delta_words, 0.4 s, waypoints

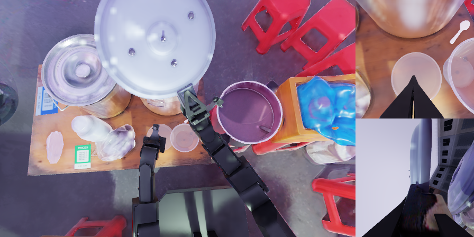R 20 631 234, -42 -63 65, -32 78 54, 29. L -107 1016 150, 11 82 56, 98 0 -19, 0. Camera 1068, -1 97 23, 100 1 0

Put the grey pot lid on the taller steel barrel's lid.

R left 9 up 5 away 9 tipnear 6 tipright 3 close 29
